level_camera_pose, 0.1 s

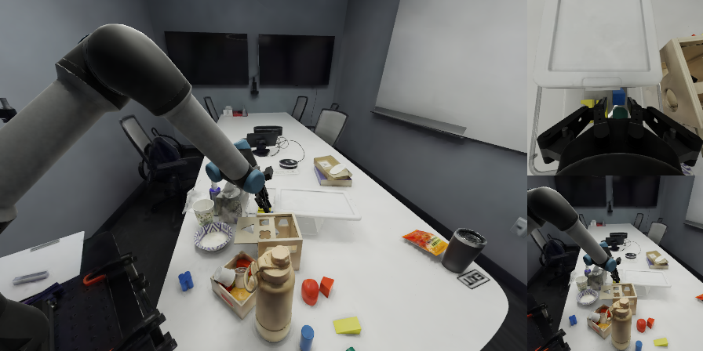R 16 499 682, 39 91 -14, -13 -10 -99, 42. Camera 592, 0 45 89, 100 0 0
R504625421539591486487490401042

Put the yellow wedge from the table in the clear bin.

R499609420539591486487491401042
